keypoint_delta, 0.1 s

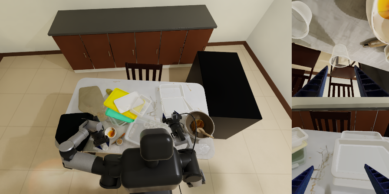R 205 1157 542, -23 25 94, 97 2 23, 103. L -352 1273 270, 14 94 -32, 91 0 41, 55. Camera 1330, 0 85 52, 100 0 0

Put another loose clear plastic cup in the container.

L499515499495499498503499501
